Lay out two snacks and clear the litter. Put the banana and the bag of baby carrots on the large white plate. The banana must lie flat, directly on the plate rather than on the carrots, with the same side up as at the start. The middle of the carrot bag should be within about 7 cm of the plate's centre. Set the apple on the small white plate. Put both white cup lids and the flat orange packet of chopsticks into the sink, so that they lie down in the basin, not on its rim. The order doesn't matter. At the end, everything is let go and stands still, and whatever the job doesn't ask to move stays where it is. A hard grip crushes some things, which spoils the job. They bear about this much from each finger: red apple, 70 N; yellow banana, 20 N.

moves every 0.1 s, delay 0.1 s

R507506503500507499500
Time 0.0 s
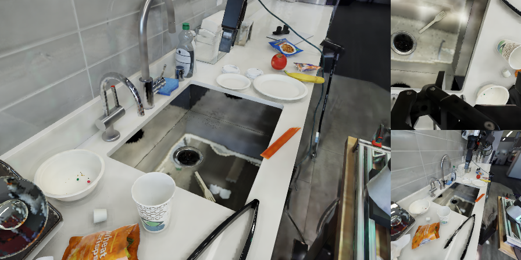C538 R520553384487598484478481404089e638460352

R514513506500514498500
R521519509500521498494
R526522511500525498494
R530522511501527498493
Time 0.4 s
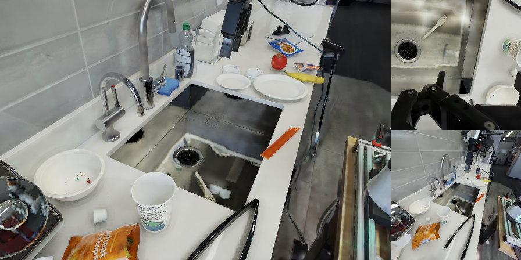C538 R524559386487598484463480409083e639460351

R532521510501528498500
R533520510501528497495
R533520510502528497500
R532521511502528497495
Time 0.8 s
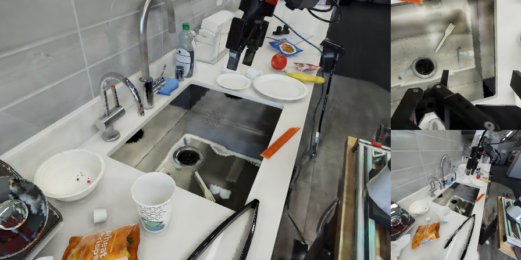C538 R531565390487598486442481421078e641460349

R532521511502528497500
R532521511502528497494
R532521512503528497500
R532521512503528497494
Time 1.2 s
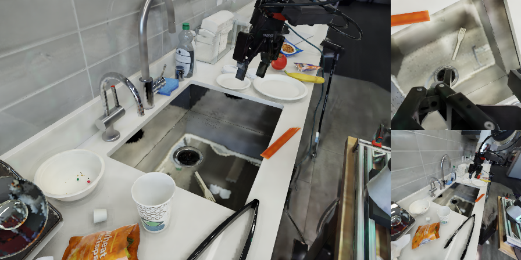C538 R539573393488599489422484440072e644461346

R532521512503528497500
R532521512502528497495
R532521512502528497500
R531521512502528497494
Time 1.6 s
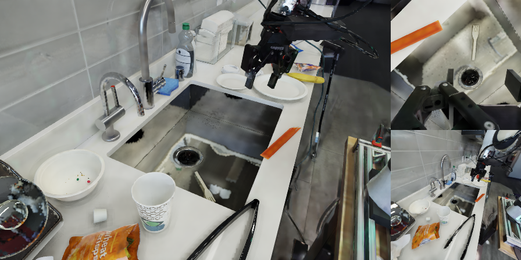C538 R547580397489599493408487464066e644461344

R531521512502528497500
R531521512502528497494
R531521512502528496500
R531521512502528496493
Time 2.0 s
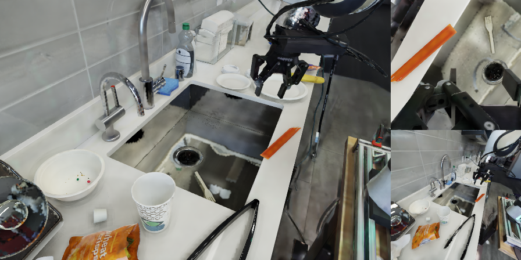C538 R556588400491599495401490491060e643461342

R530522512502528496500
R529523512502528496495
R529524513502528496500
R529526513501528496495
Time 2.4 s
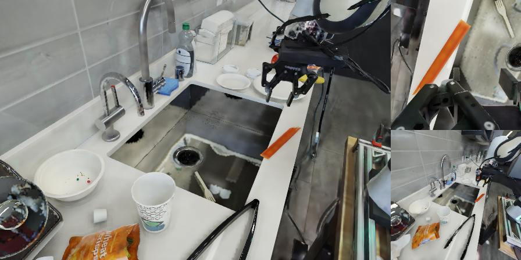C538 R564594404493600498402494519054e641461341

R529528514501528495500
R528530513501528495492
R526531513500528495494
R523533511500527496500
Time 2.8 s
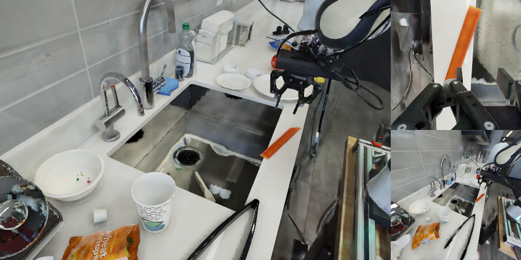C538 R573602408496600499411497545047e637461343

R519532509500526496500
R513525506500519497500
R508523504500512497500
R505520504500506498500
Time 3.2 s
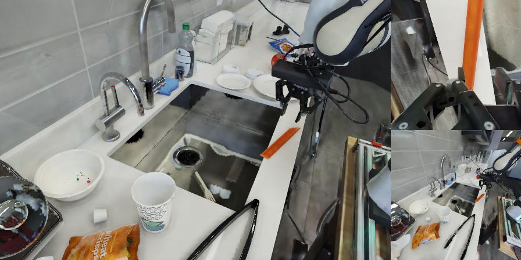C538 R579611410499600499424500565044e630460350

R504519504500503499500
R503517503
R502515502
R502513502
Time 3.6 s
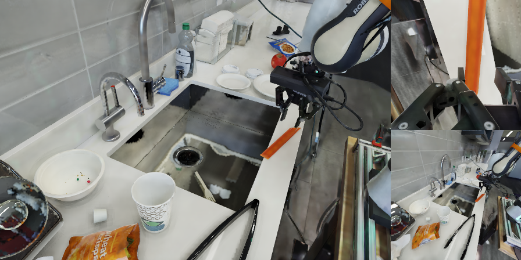C538 R580615411500600499426500567044e626460355

R501512502
R501510502
R500510502
R500510502
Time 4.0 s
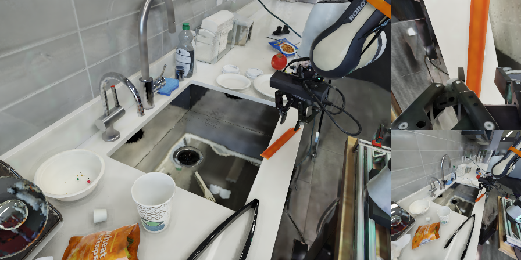C538 R580619411500600499426501567044e624461359

R499507502
R499505502
R498503502
R498501502
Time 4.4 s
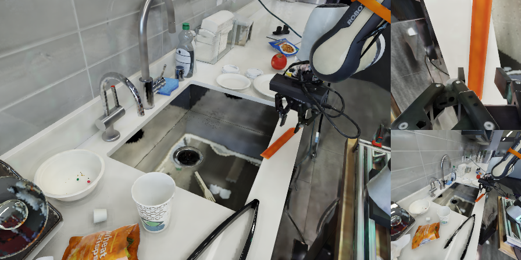C538 R580620411500600499426501567044e622461361

R498501503
R498500503
R498501502
R498501502
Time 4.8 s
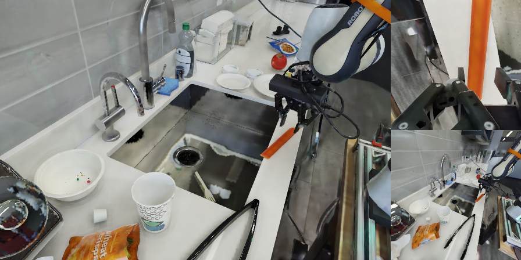C538 R580620411500600499426501567044e622461361

hold
hold
hold
hold
